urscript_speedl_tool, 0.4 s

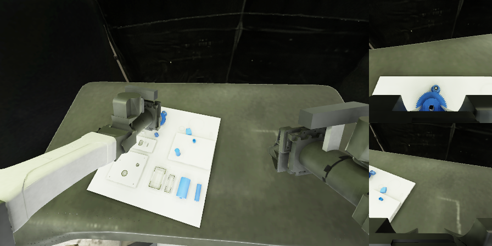R 222 382 141, -11 62 78, 99 0 14, 48. L -139 498 322, 22 56 80, 96 0 -27, 29. Camera 543, -5 86 52, 100 5 0

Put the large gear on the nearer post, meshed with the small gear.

speedl(in_tool([0.000, 0.000, 0.000, 0.00, 0.00, 0.00]), a=5) # right
rq_move(83) # right
speedl(in_tool([0.001, -0.001, 0.005, 0.00, -0.13, 0.02]), a=5) # left
rq_move(255) # left
